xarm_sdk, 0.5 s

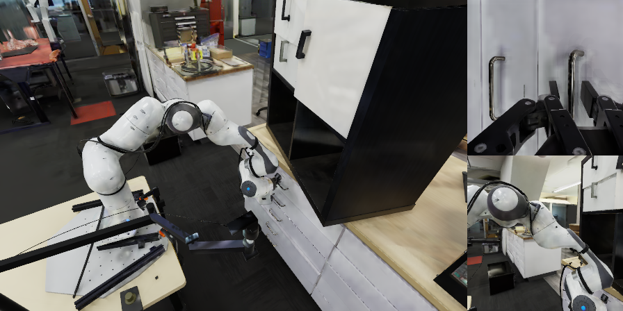R 736 -146 33, 76 30 -58, 61 -2 79, 30. Camera 92 -775 919, 40 67 -62, 86 -51 -1
arm.set_servo_cartesian([735.7, -146.2, 32.9, 126.0, -11.3, 103.4])
arm.set_gripper_position(291)

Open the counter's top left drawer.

arm.set_servo_cartesian([734.5, -144.6, 32.9, 125.8, -11.4, 103.7])
arm.set_gripper_position(293)
